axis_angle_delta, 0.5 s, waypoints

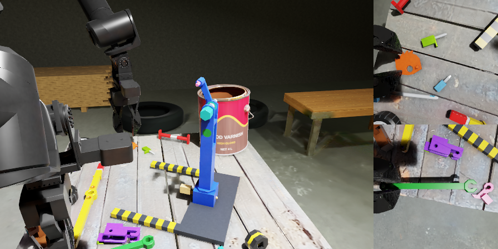R 288 -235 68, 4 0 -100, 16 -99 0, 10. L 375 272 49, 1 0 -100, -97 -24 -1, 30. Camera 424 -588 467, 16 90 -41, 99 -17 0

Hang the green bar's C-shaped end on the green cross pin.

right position: 2.1 -5.7 3.5; rotation: 0.19 -0.14 -0.97 34.5; gripper: 0.0
left position: 0.0 0.0 0.0; rotation: 0.03 0.35 -0.94 0.1; gripper: 3.0
